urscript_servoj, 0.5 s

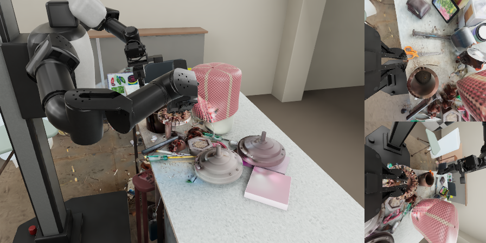R joints -53 -71 51 -118 -46 30 58, 399 -129 224, 1 76 -65, 100 -1 -1, 12. L joints -111 75 -121 -133 152 32 67, 317 236 133, 16 -2 -99, -10 -100 0, 9. Camera 197 -1088 720, 21 85 -49, 97 -23 2
servoj([-0.9218, -1.2374, 0.8946, -2.0679, -0.8025, 0.5205, 1.0051]) # right
rq_move(221) # right
servoj([-1.9372, 1.3142, -2.1095, -2.3150, 2.6613, 0.5644, 1.1736]) # left
rq_move(231) # left

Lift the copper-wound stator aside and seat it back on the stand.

rq_move(255) # right
servoj([-1.8192, 0.9570, -1.9828, -2.1874, 2.7646, 0.3484, 1.2040]) # left
rq_move(255) # left
